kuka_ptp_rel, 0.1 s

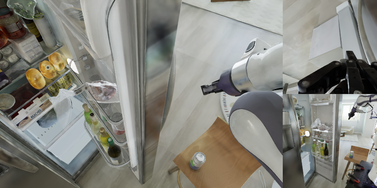R joints 41 -36 -68 -107 -30 123 -7, 476 -417 1261, 50 -13 -86, 29 96 2, 0. Camera 299 -35 1710, 50 -35 -79, -58 -82 0

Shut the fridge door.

PTP_REL {A1 4.42, A2 -2.78, A3 -2.10, A4 2.18, A5 0.70, A6 0.47, A7 -5.09}
GRIP(0.2)
